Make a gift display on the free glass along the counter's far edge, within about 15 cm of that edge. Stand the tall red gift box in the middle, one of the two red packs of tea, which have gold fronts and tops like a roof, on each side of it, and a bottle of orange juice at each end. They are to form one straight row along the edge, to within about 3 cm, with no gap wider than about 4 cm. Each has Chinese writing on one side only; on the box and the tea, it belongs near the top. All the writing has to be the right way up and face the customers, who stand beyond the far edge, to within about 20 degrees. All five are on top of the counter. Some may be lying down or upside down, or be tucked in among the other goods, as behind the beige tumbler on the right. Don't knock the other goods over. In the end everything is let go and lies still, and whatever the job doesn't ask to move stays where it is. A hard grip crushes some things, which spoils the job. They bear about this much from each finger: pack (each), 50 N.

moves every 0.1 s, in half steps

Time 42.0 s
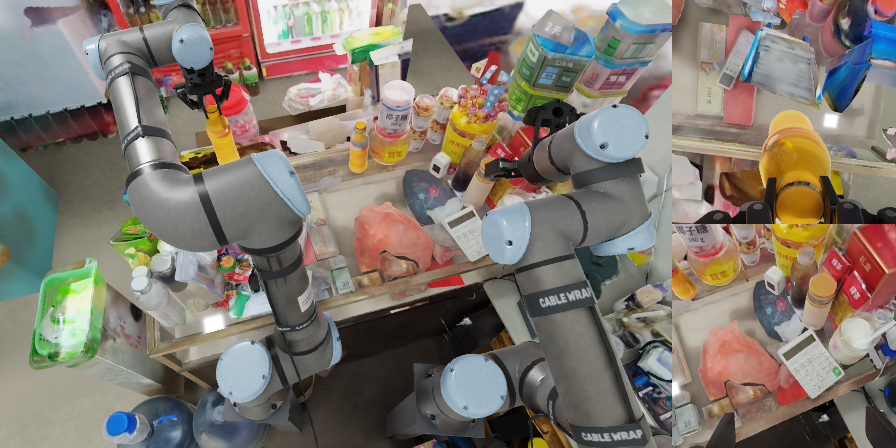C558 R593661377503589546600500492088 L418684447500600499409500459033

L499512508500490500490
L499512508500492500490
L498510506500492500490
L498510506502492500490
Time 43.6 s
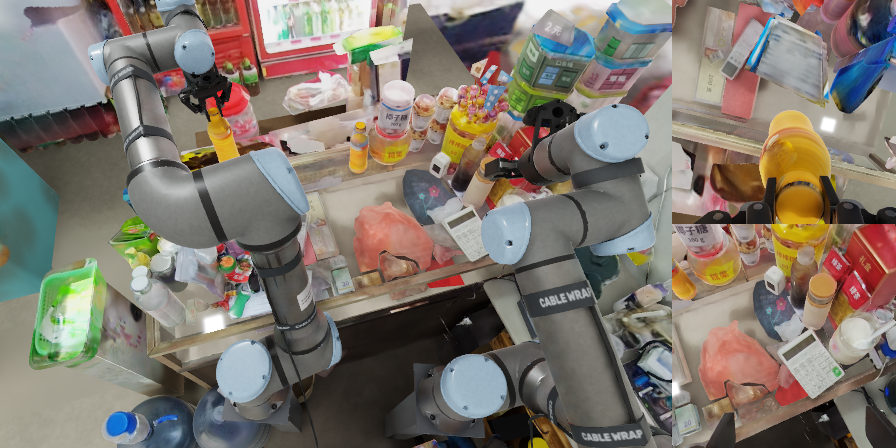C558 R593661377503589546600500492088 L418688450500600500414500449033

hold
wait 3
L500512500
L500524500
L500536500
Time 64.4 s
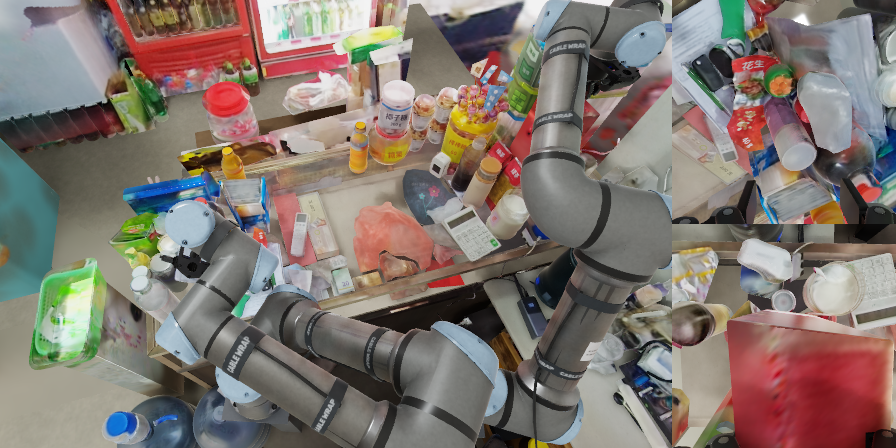C558 R651678448500600499406500467065 L431702366486588545405475520061

R515412451
R518402441
R520398433
R523392422
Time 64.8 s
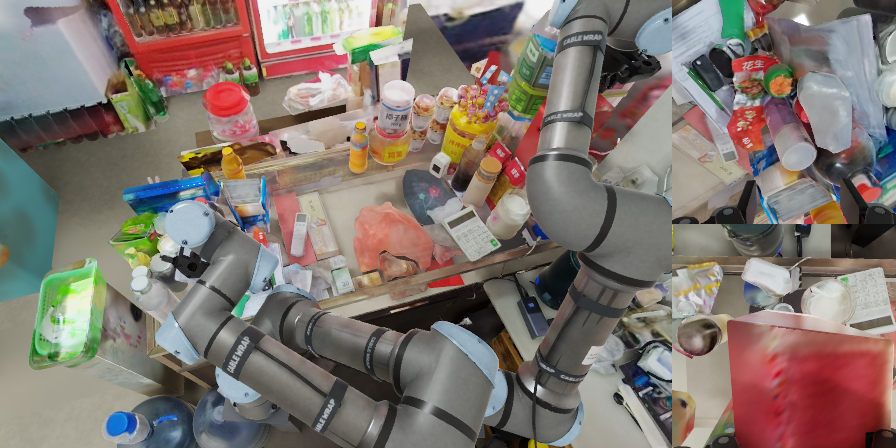C558 R653668441500600499406499467065 L431702366486588545405475520061

R524388416
R528384406
R529380398
R523406420
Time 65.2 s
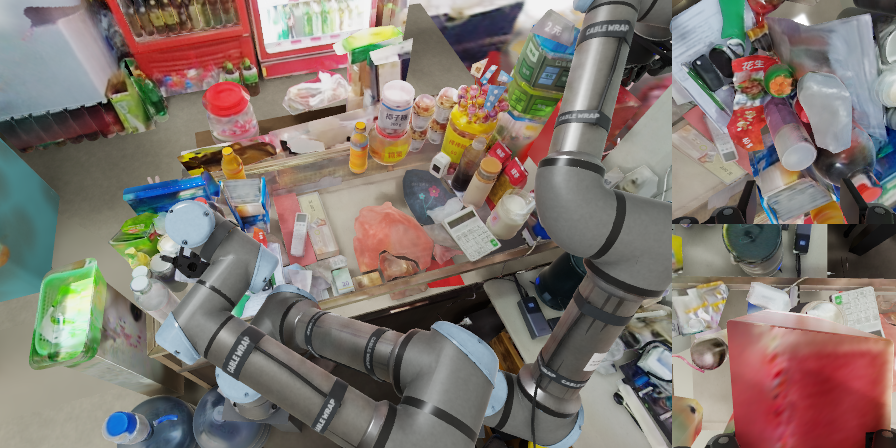C558 R656655431500600499406499467065 L431702366486588545405475520061

R516432443
R510458465
R505476482
R503484490
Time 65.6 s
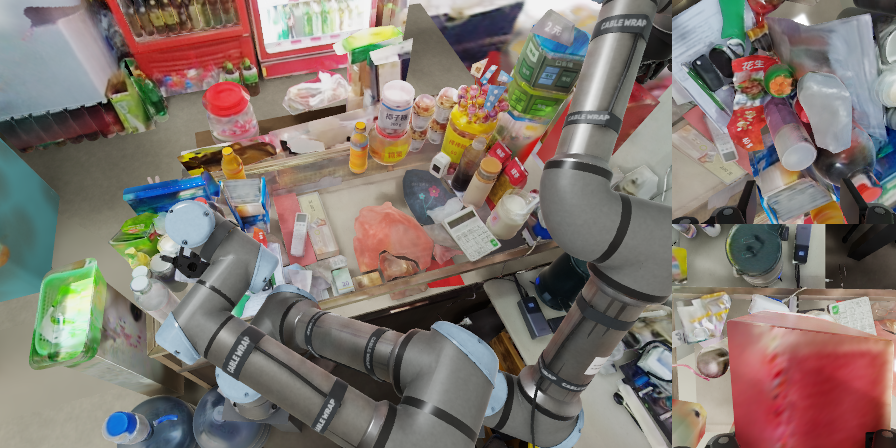C558 R657649426500600499406499467065 L431702366486588545405475520061

R502488494
R502490496
R500494498
hold
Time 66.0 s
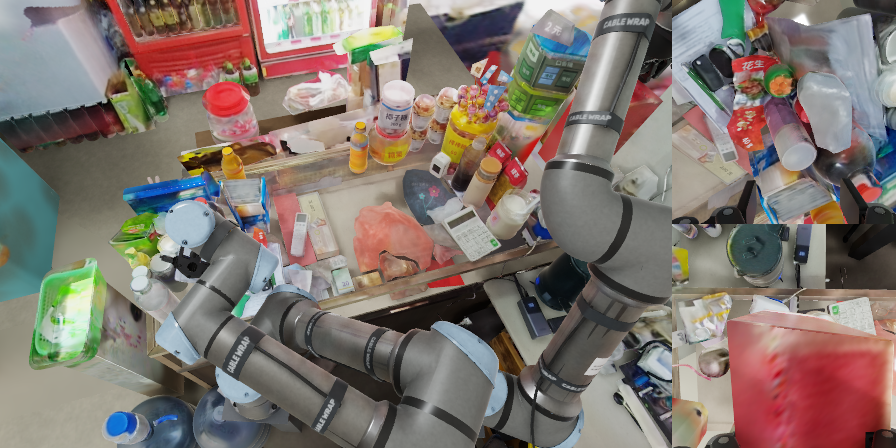C558 R657648425500600500406500467065 L431702366486588545405475520061

hold
hold
R500504502
R500504502
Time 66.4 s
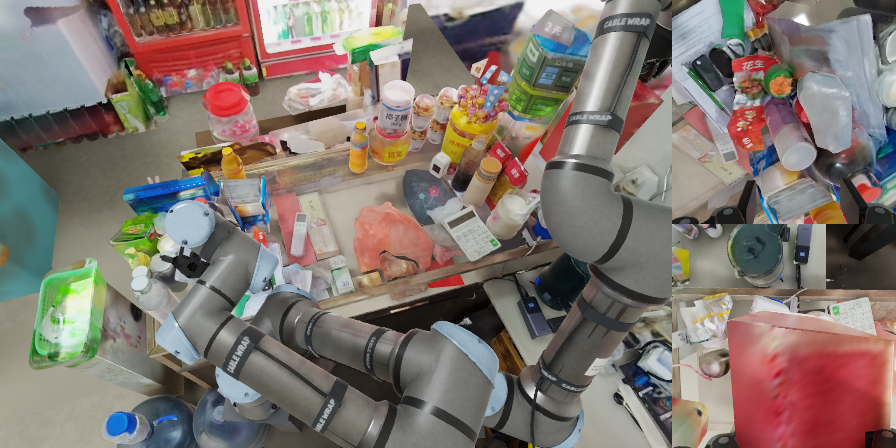C558 R657648425500600500406500467065 L431702366486588545405475520061

R500504502
hold
hold
hold
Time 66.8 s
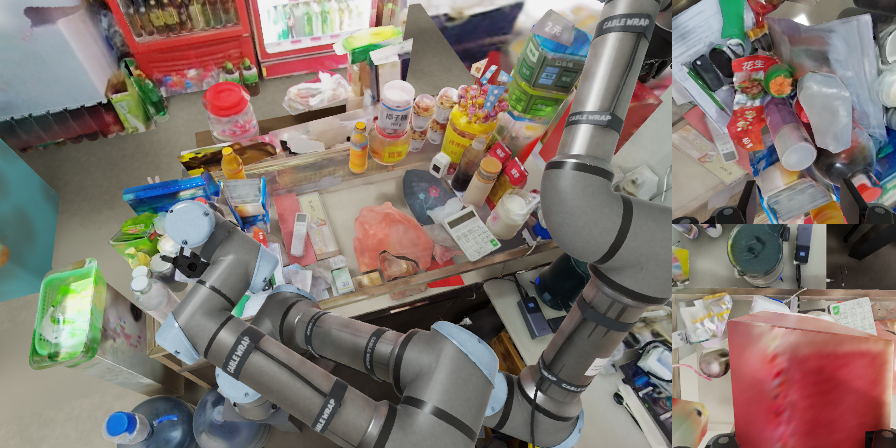C558 R658648425500600500406500467065 L431702366486588545405475520061

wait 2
R496498502
R486498507500504500490
R471500514500508500490
R453500523500514500490
R432502531500520500490
R412504538500526500490
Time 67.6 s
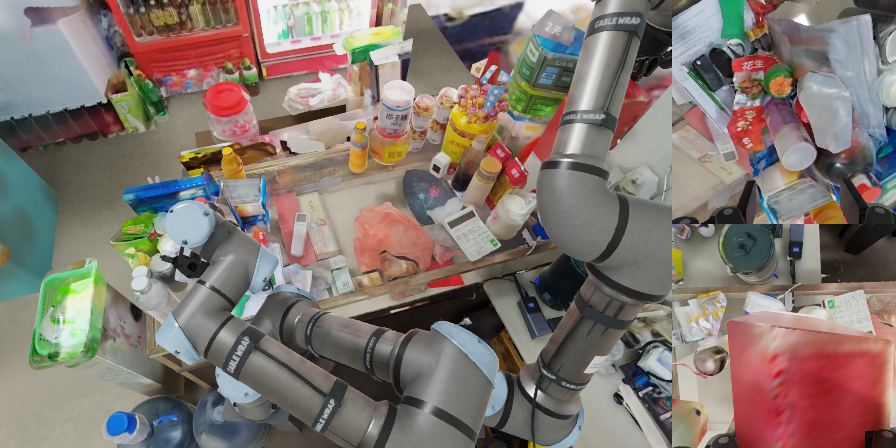C558 R652648427500600500404500472065 L431702366486588545405475520061

R391506545500532500490
R373506549500536500490
R355508552500540500490
R341510551500544500490
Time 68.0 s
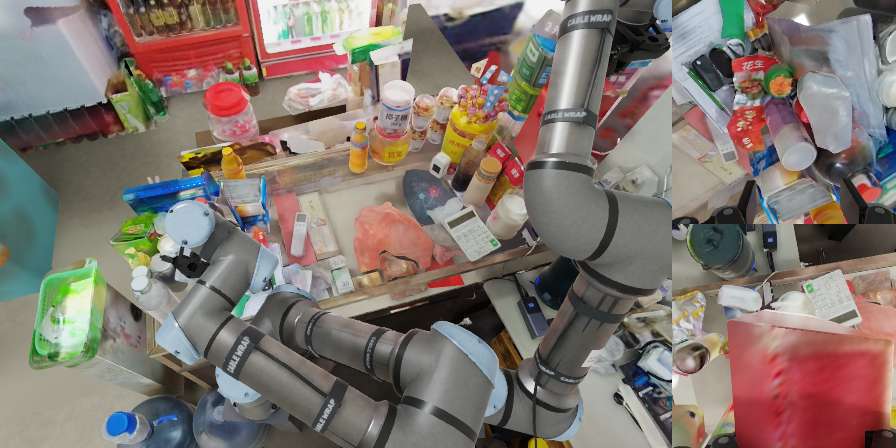C558 R638649433500600500401500486065 L431702366486588545405475520061

R327510548500546500490
R317512544500550500490
R308512539500552500490
R302512531500554500490
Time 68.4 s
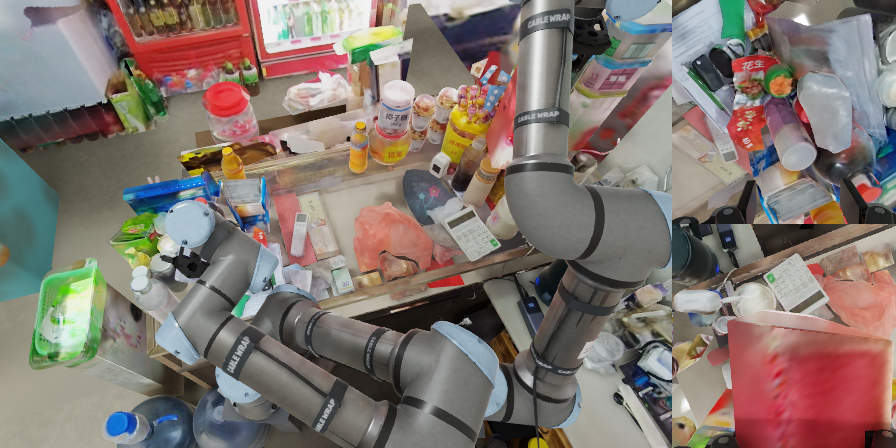C558 R616650439500600500400500507065 L431702366486588545405475520061

R297514524500554500490
R295514516500556500490
R296514508500556500490
R298516501500554500490
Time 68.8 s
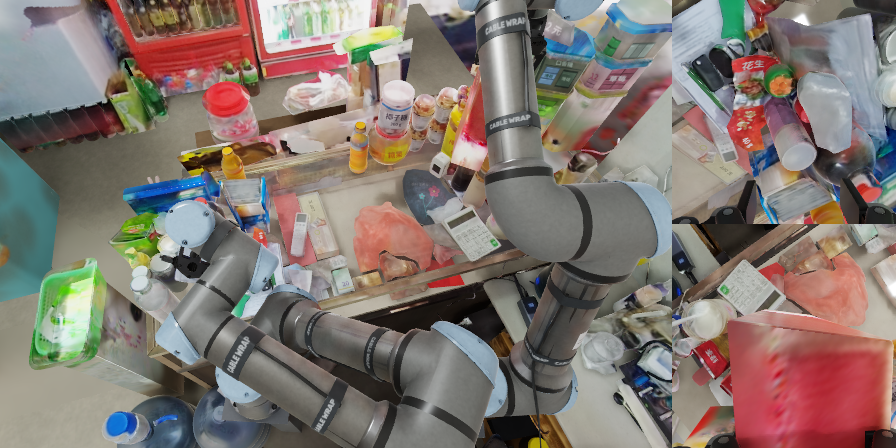C558 R592652441500600500404500529065 L431702366486588545405475520061

R305516493500554500490
R313516486500552500490
R322516480500548500490
R334514475500546500490
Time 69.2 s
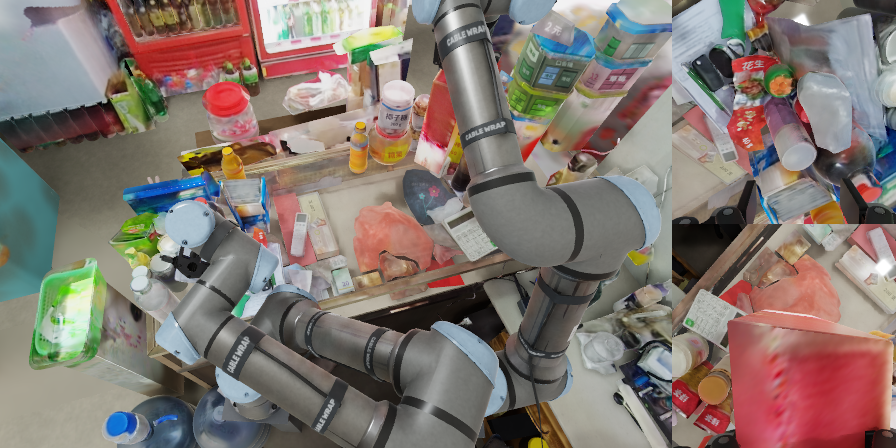C558 R571654441500600500412500547065 L431702366486588545405475520061

R348514472500542500490
R364512471500538500490
R382512472500534500490
R402510474500528500490
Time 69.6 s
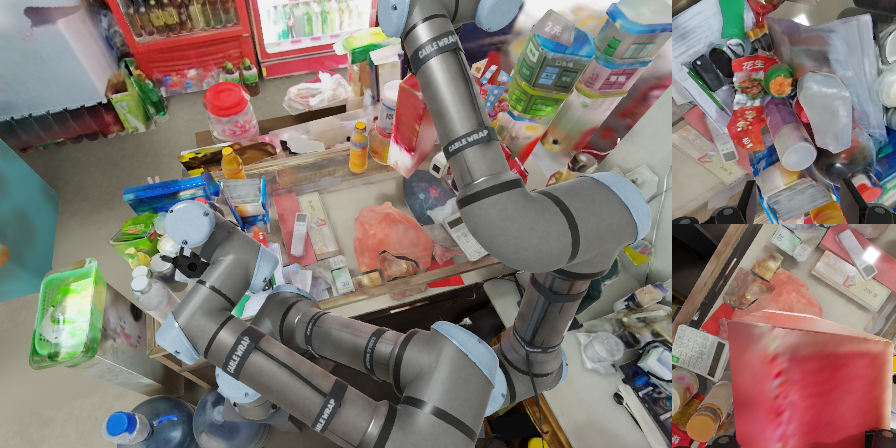C558 R552655437500600500422500563065 L431702366486588545405475520061

R422508477500522500490
R445506484500516500490
R465504488500510500490
R480502493500506500490
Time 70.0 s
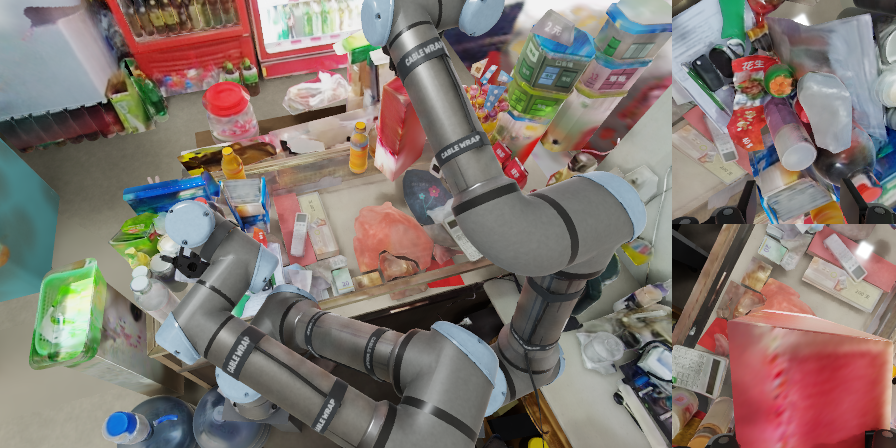C558 R544656435500600500427500569065 L431702366486588545405475520061

R490502497
R496500498
hold
hold
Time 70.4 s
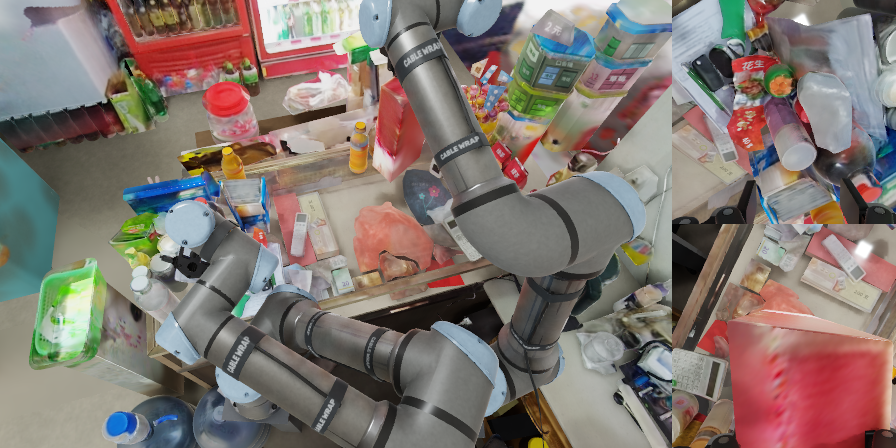C558 R543656434500600500428500569065 L431702366486588545405475520061

hold
R490506505500502500490
R467526516500508500490
R432554531500516500490
R387590546500526500490
R345626554498536500490
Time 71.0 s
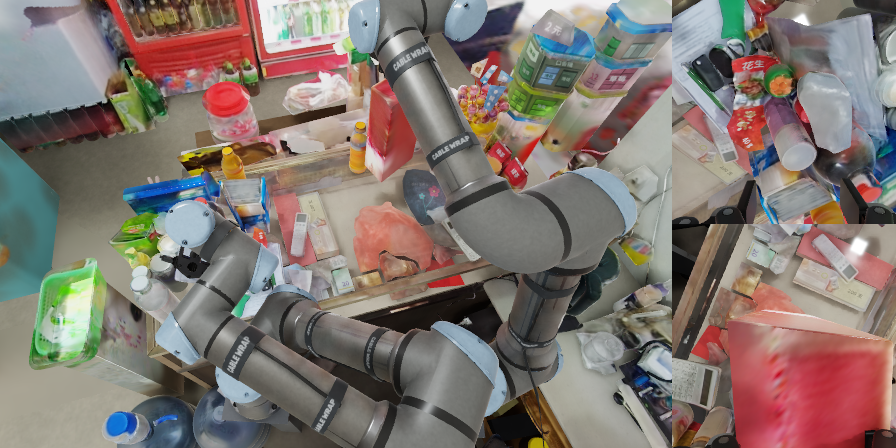C558 R536661437500600500432500574065 L431702366486588545405475520061

R307656557498544500490
R343630545498536500490
R324646536500540500490
R311660527500542500490
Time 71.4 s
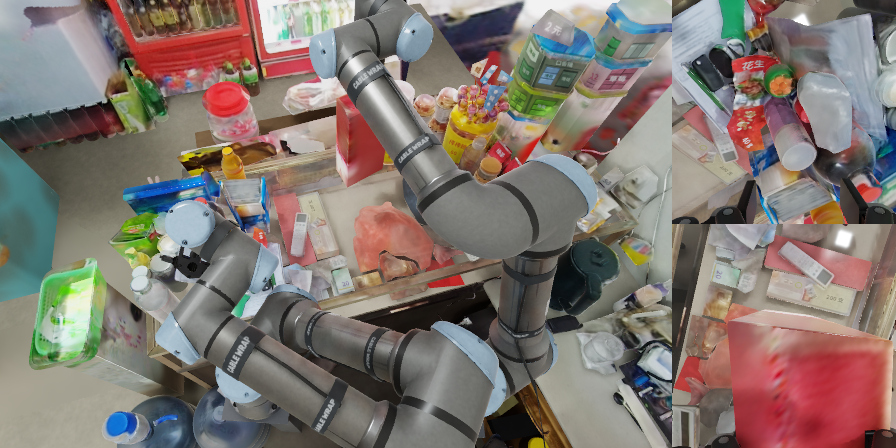C558 R515677443500600500445500584065 L431702366486588545405475520061

R295676516500546500490
R336644509500536500490
R338644499500536500490
R351636492498534498490
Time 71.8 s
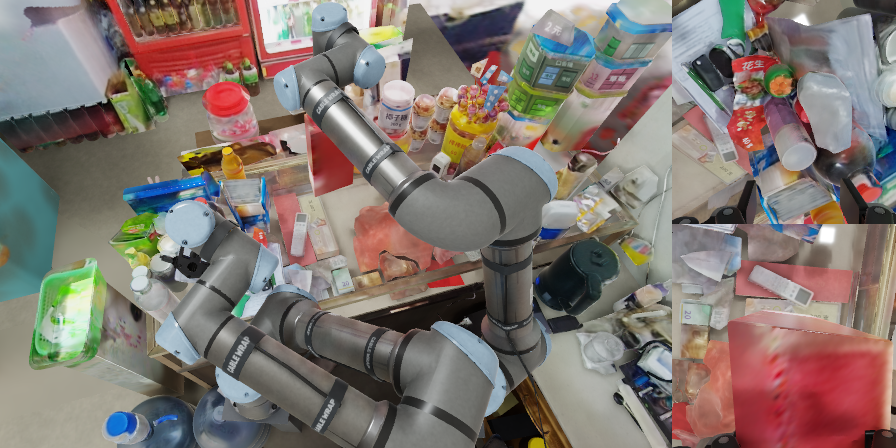C558 R494696445500600500460499592065 L431702366486588545405475520061

R363628487498532498490
R389604487498526498490
R425574489500518500490
R455546493500510500490
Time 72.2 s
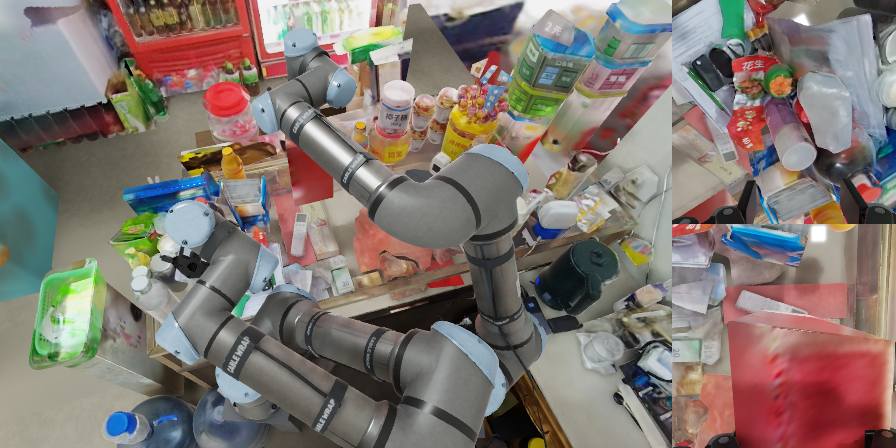C558 R480708443500600500471500596065 L431702366486588545405475520061

R478526497
R490516499
R496510500
R498508500
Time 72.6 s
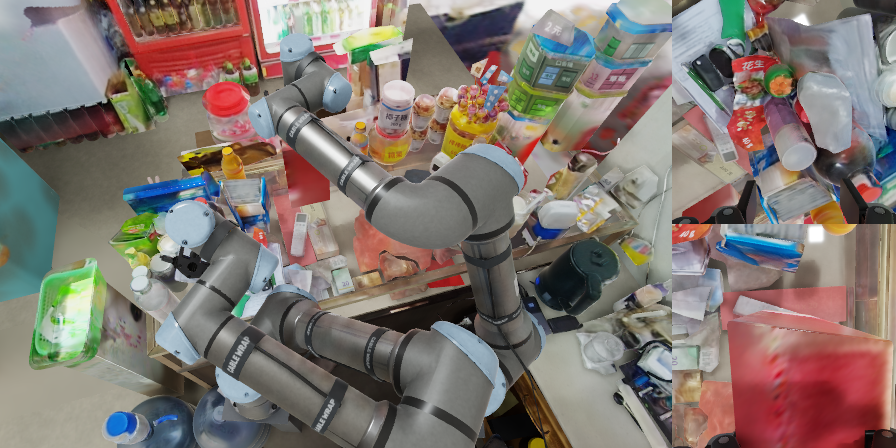C558 R478710443500600500472500596065 L431702366486588545405475520061

R498506500
R500504500
hold
hold
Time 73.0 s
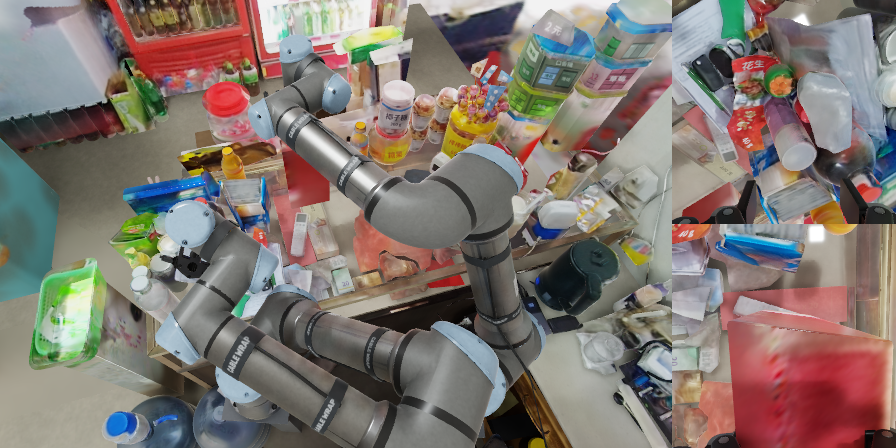C558 R478711443500600500472500596065 L431702366486588545405475520061

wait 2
R497496512
R496496524
R492492535502500500490
R491492541
R491492545504498500490
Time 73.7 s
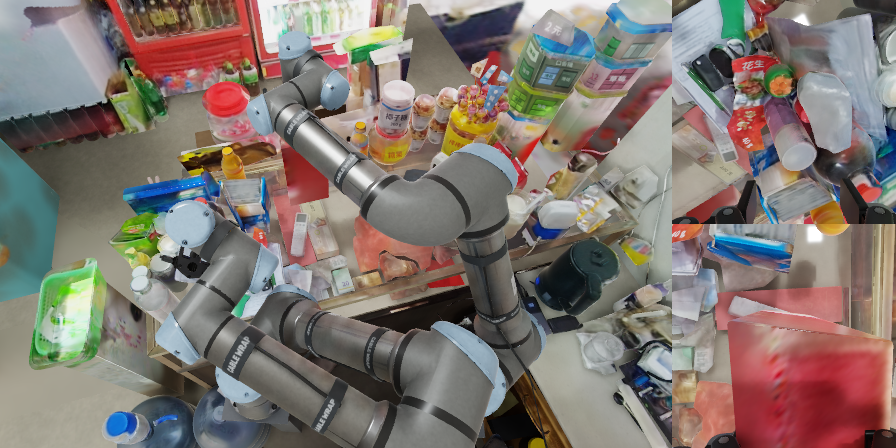C558 R477710446500600500472500596065 L431702366486588545405475520061

R489494547
R489496547
R489498543
R491500541
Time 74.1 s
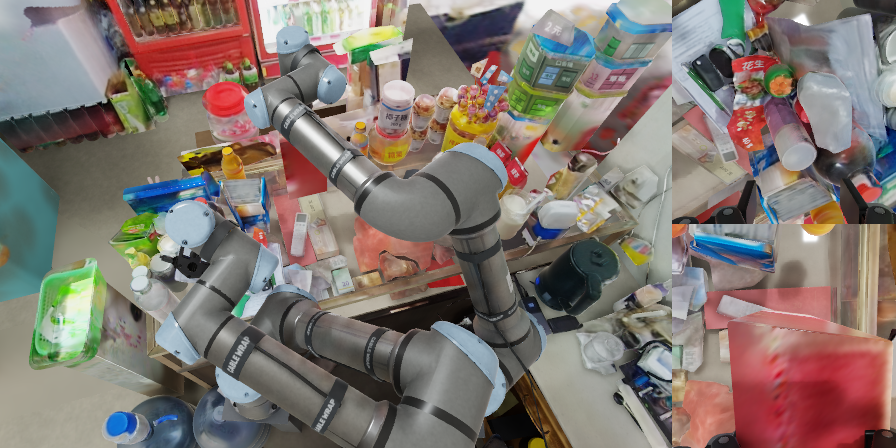C558 R475710452500600502471498596065 L431702366486588545405475520061

R490500537
R494500530
R494500526
R494500524
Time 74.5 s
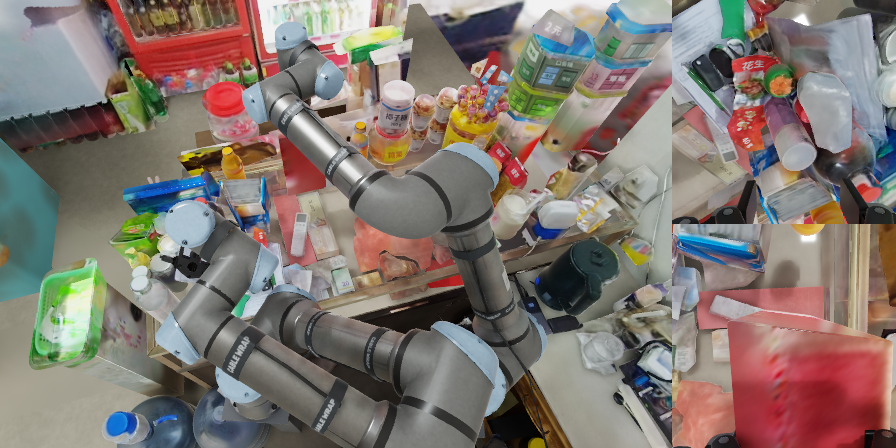C558 R474710456500600502471498596065 L431702366486588545405475520061

R495502522
R495502522
R495502520
R495500518
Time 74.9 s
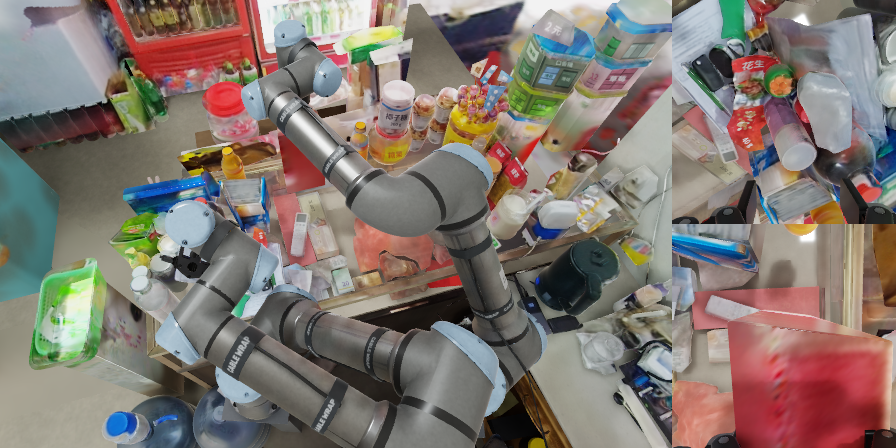C558 R473711458500600502471498596065 L431702366486588545405475520061

R497500518
R497500516
R497500514
R497500512
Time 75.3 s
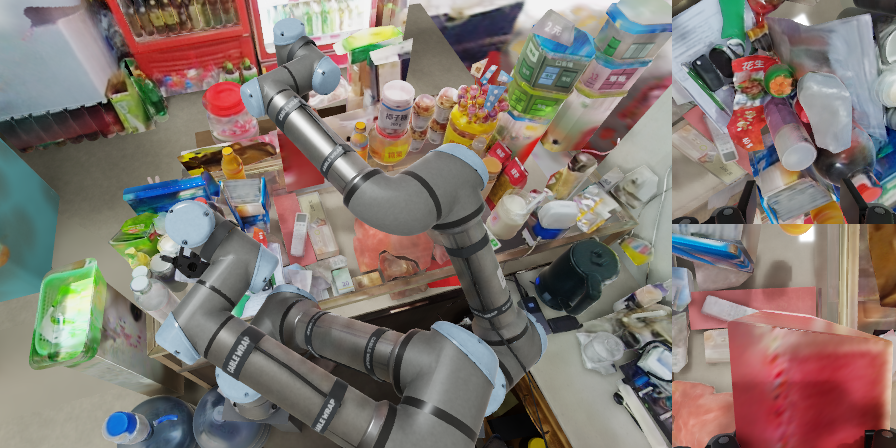C558 R473711460500600502471498596065 L431702366486588545405475520061

R499500512
R499500510
R499500510
R499500508
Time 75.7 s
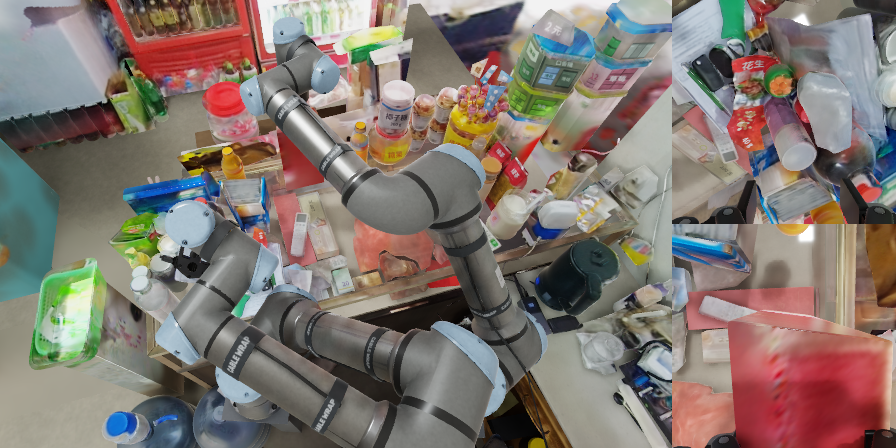C558 R472711462500600502471498596065 L431702366486588545405475520061

R499498508
R499498508
R499498508
R501500508
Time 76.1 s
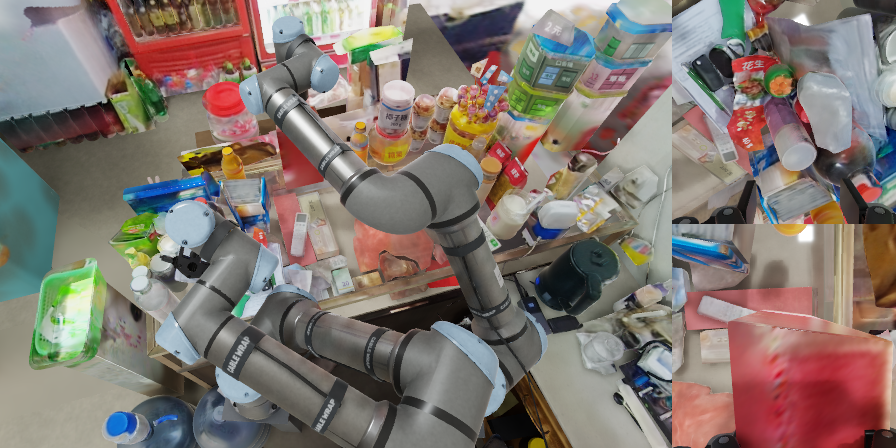C558 R472711462500600502471498596065 L431702366486588545405475520061

R501500508
R501500508
R499500508
R499500508
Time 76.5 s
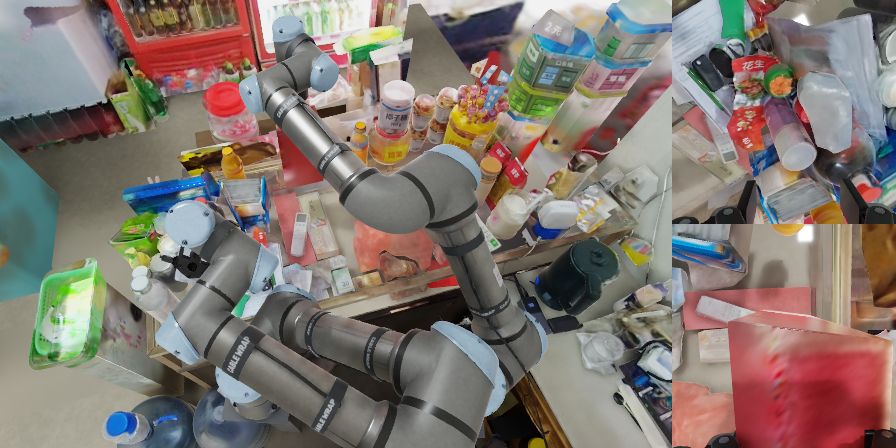C558 R472711463500600502471498596065 L431702366486588545405475520061

R500498506
hold
hold
hold
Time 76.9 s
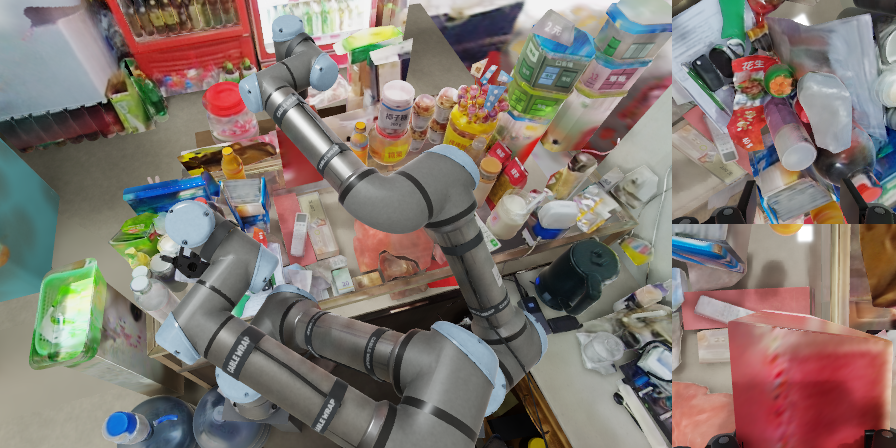C558 R472711464500600502471498596065 L431702366486588545405475520061

hold
R502502500
R500504500
R500506500
R500508500
R500510500
R500508500
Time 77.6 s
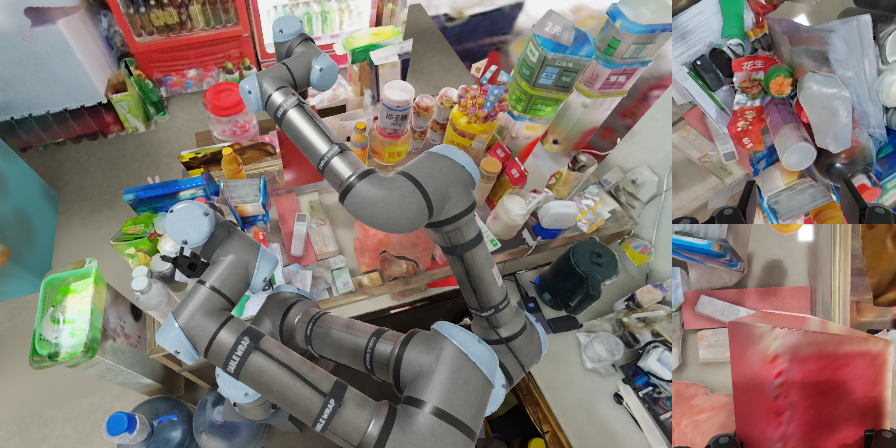C558 R472712464500600502471499596065 L431702366486588545405475520061

R500508500
R500506500
R498506500
R498504500
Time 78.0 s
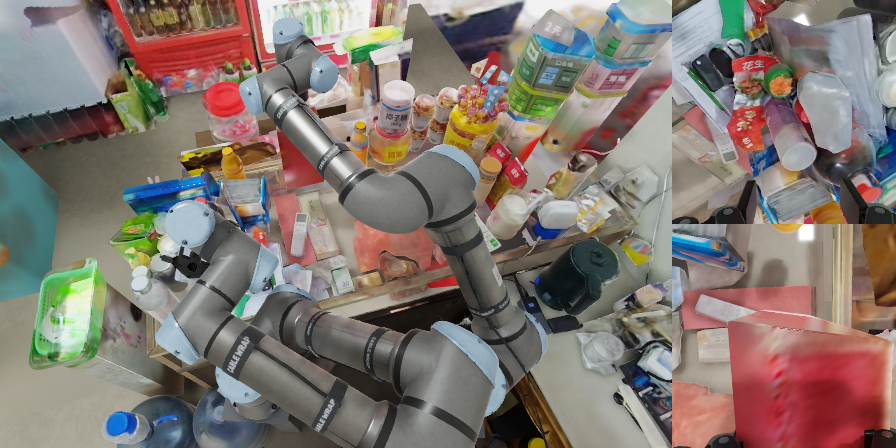C558 R472713464500600501471499596065 L431702366486588545405475520061

R498506500
R498506500
hold
R500504500
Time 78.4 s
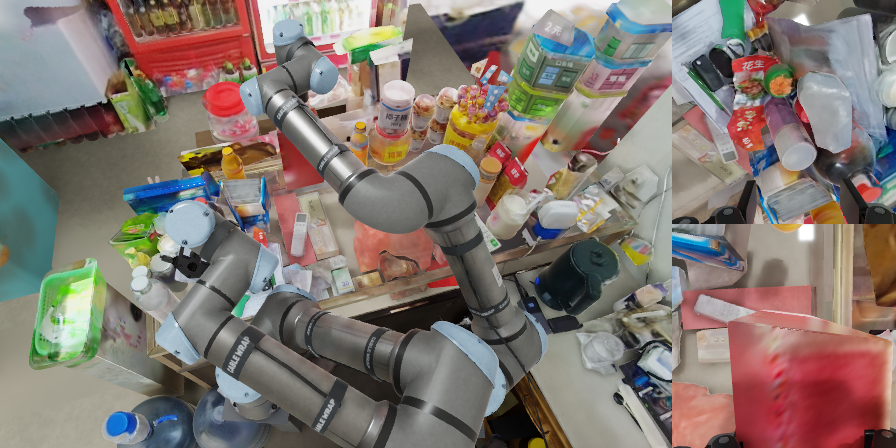C558 R472714464500600501471499596065 L431702366486588545405475520061

R500504500
hold
hold
R498500500
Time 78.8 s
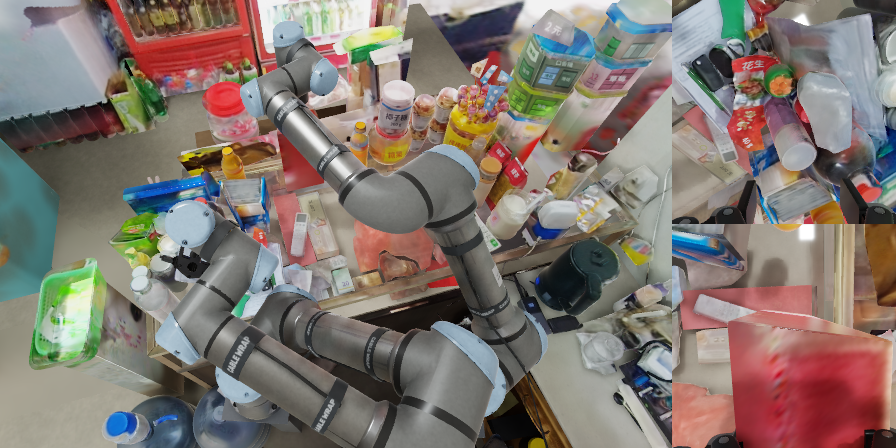C558 R472715464500600501471499596065 L431702366486588545405475520061

R498500500
R498502500
R498504500
R500504500
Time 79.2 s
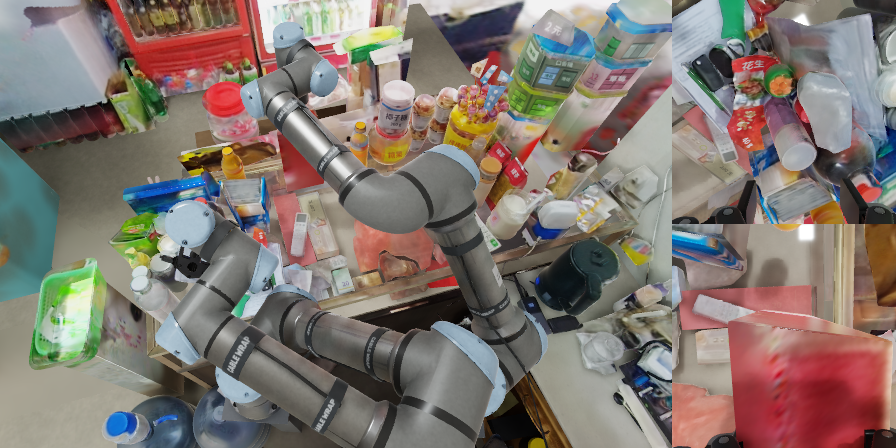C558 R472716464500600501471499596065 L431702366486588545405475520061

R500504500
hold
R500502500
R500500500
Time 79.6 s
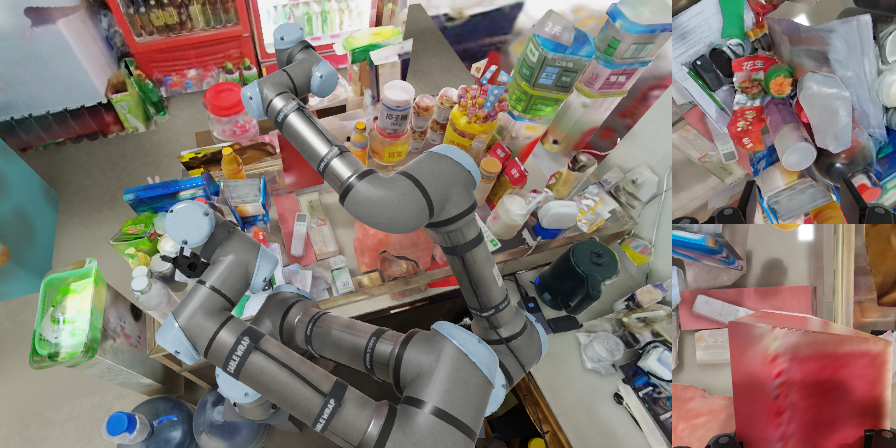C558 R472716464500600502471498596065 L431702366486588545405475520061

hold
hold
hold
R500500500500500500523
R500500500500500500523
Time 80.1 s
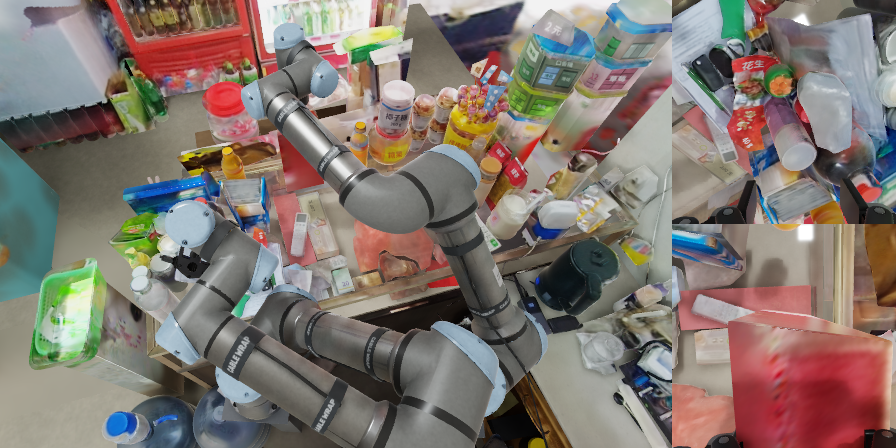C558 R472716464500600502471498596065 L431702366486588545405475520061

R500500500500500500523
R500500500500500500523
R500500500500500500520
hold
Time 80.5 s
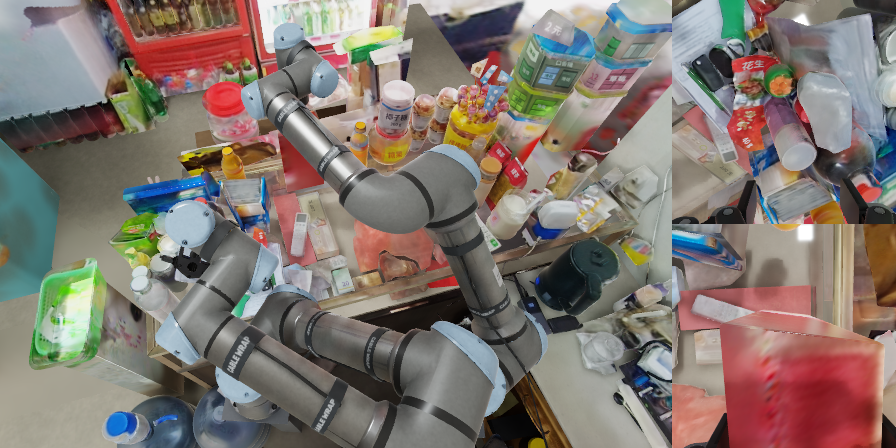C558 R472716464500600502471498596088 L431702366486588545405475520061

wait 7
R500464498
R500426498
R500410498
R500406498
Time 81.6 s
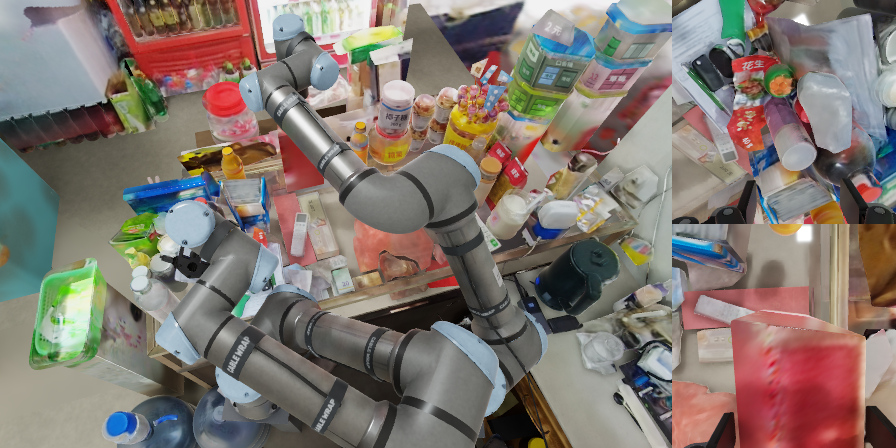C558 R472709464500600502471498596088 L431702366486588545405475520061

R502420496
R502430494
R503434486
R505436480
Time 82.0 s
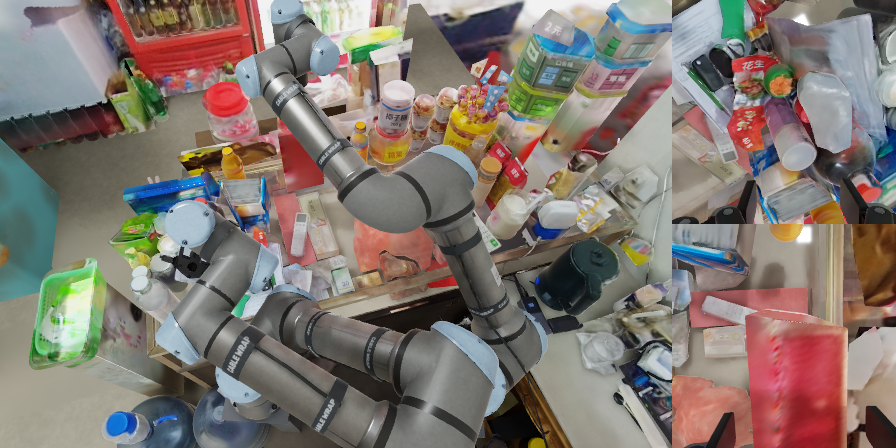C558 R472699463500600502471498596088 L431702366486588545405475520061

R508432469498500500479
R509426461500500500479
R513416451500500500479
R514410443
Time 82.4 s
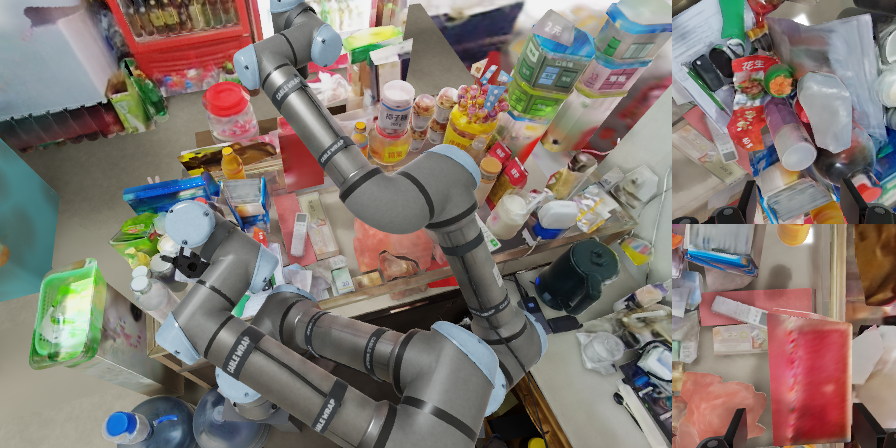C558 R473691459500600502471498596070 L431702366486588545405475520061

R519406431500500500493
R521402422
R518422437
R513446455
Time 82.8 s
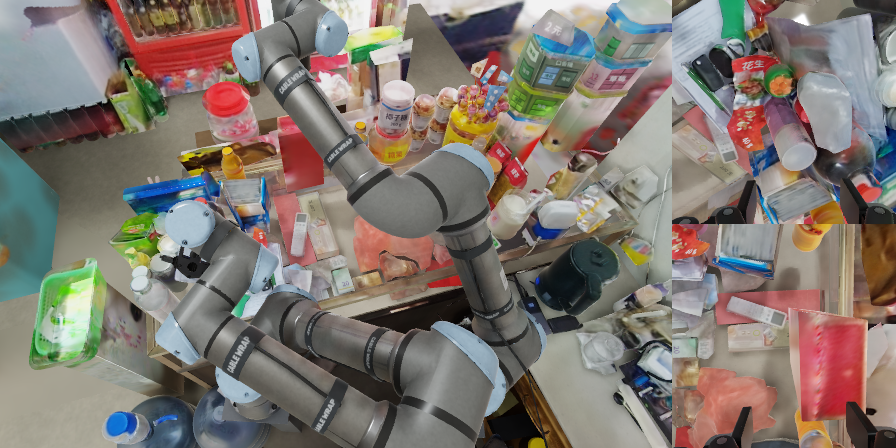C558 R476680451500600502471498596066 L431702366486588545405475520061

R508470473
R503486486
R501494492
R500498496
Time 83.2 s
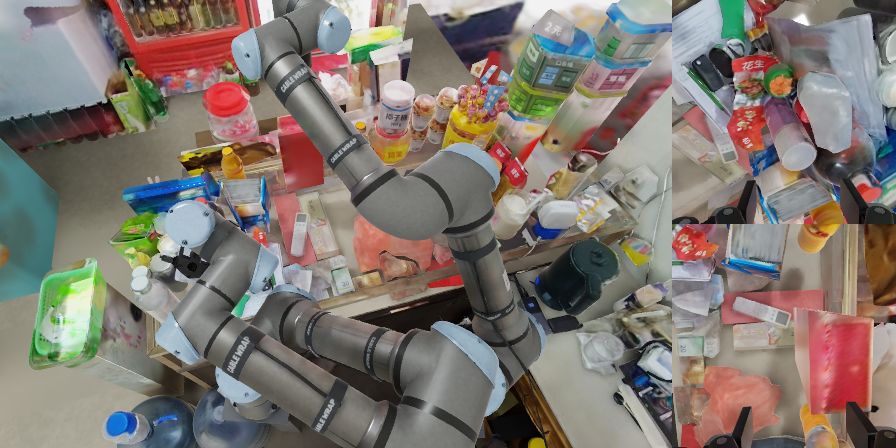C558 R476677449500600502471498596066 L431702366486588545405475520061

hold
hold
hold
hold
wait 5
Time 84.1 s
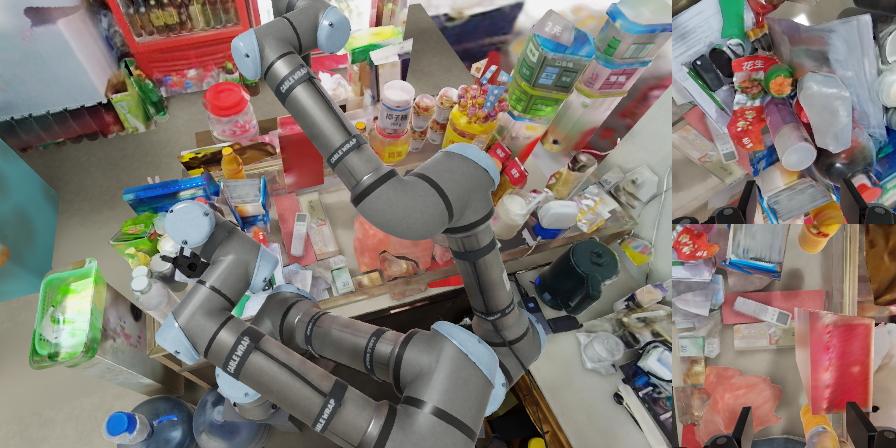C558 R476677449500600502471498596066 L431702366486588545405475520061

R508470473
R514438447
R515438449
R513448455
